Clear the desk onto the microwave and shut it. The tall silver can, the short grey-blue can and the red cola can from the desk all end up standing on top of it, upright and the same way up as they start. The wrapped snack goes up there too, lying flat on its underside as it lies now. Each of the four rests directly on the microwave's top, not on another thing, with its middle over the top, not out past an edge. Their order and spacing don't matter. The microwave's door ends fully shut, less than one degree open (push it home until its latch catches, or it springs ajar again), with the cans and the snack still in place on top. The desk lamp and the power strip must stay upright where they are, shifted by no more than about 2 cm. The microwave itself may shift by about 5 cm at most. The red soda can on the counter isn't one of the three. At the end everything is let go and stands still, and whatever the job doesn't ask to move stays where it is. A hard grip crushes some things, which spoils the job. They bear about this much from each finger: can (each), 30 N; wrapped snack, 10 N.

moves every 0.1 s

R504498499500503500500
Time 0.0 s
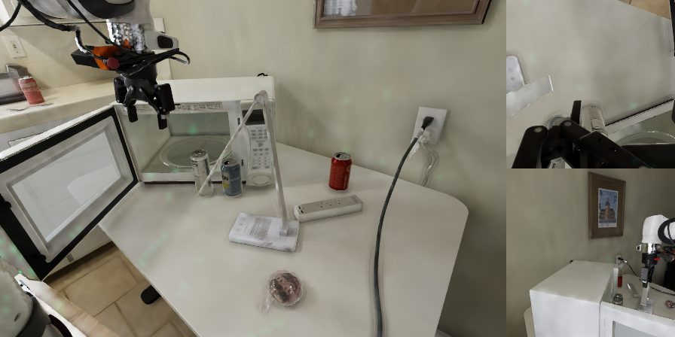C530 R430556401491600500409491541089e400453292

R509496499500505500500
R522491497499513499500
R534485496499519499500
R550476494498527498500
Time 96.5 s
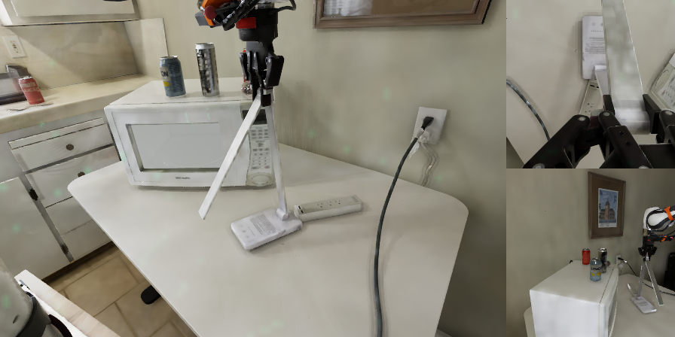C530 R499541391501600499453501589034e416454305

R497496498
R498496499
R498496499
R499496500
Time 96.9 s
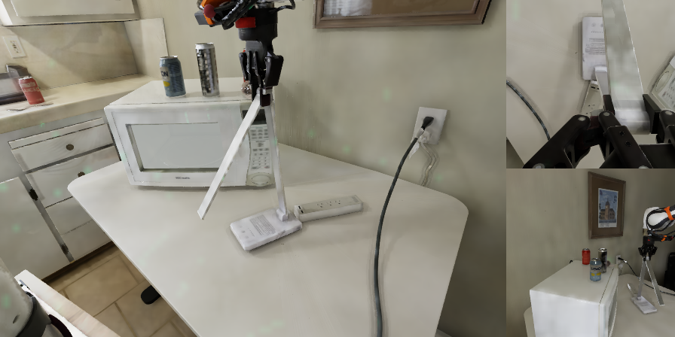C530 R498541391501600499454501589034e416454305

R499497500
R499497500
R499498500
R499498500
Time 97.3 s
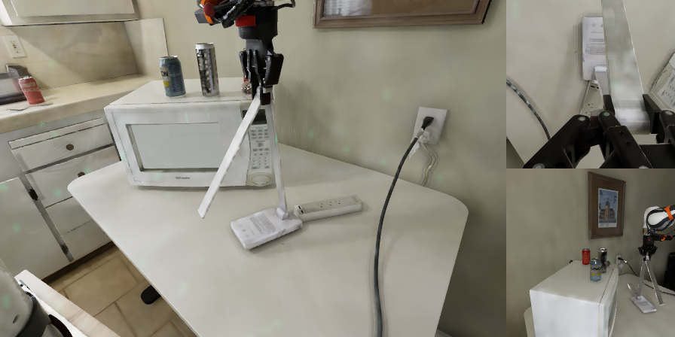C530 R499540391501600499454501589034e416454305

R499499499
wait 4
R499502499
R499501498500502500490
R498501497500505500490
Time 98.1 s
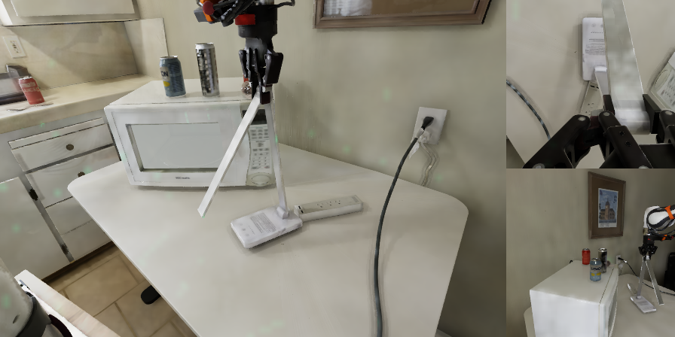C530 R498540391501600500455501589034e416454305

R497501496500509500490
R495500495500513500490
R494499494500517500490
R493499493500520499490
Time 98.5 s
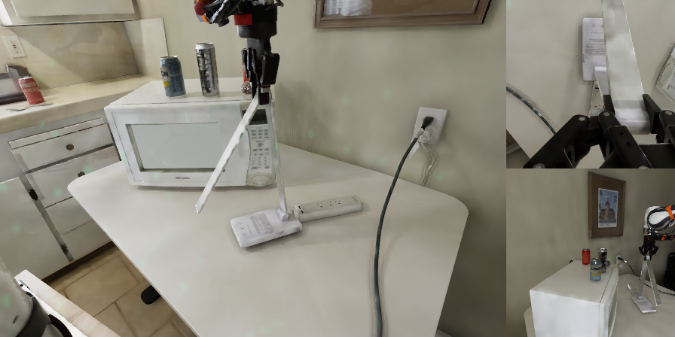C530 R498539390500600500468500595034e415453304

R493498493500522499490
R494499493500523499490
R495500492500523499490
R497501492499524499490
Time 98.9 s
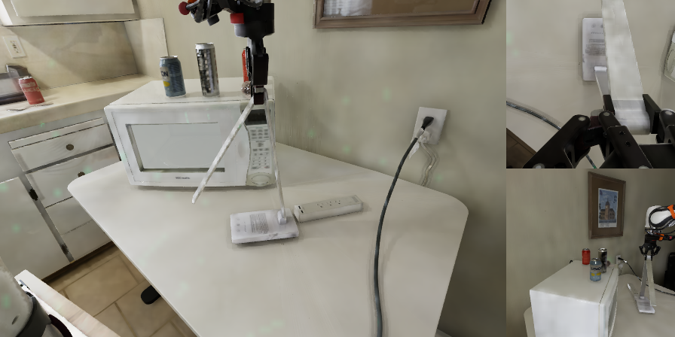C530 R496539389500600500491500600034e414453302

R498502492499524499490
R500502493499523499490
R501502494499521499490
R502502495499518498490
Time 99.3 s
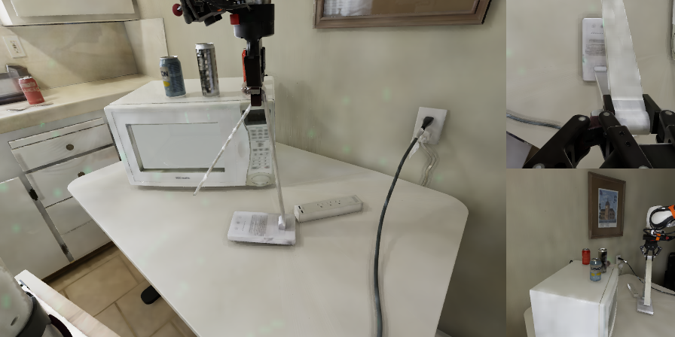C530 R496539387499600500514500599034e414453302

R503502496499516498490
R503502497499511498490
R503502497499508498490
R502503498499504498490
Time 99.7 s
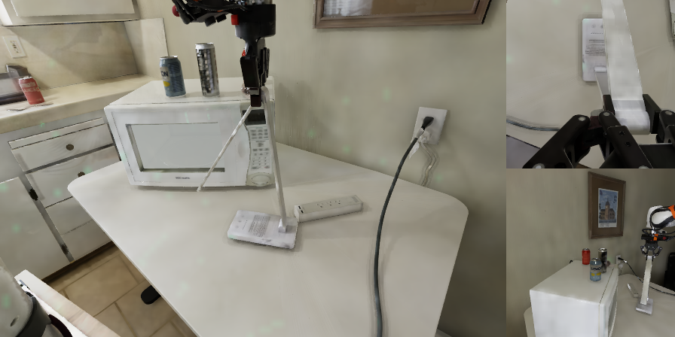C530 R497539387499600500526500597034e414453302

R502505498
R501506499
R502507499
R502507499
